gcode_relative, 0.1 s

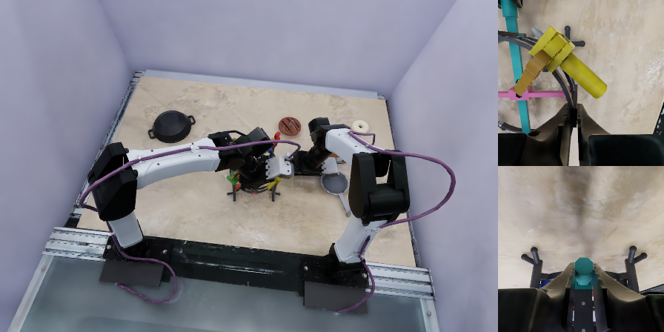R 311 -157 47, -3 23 -97, -99 -10 0, 17. L 219 -45 114, 6 -50 -87, -99 -11 0, 8. Camera -118 -37 864, 47 3 -88, 10 -99 2

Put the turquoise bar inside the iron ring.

T1 G91 G1 X0.0 Y0.0 Z0.0 A0.0 B0.0 C0.0 S2.4
T2 G91 G1 X0.0 Y0.0 Z0.0 A0.0 B0.0 C0.0 S0.0
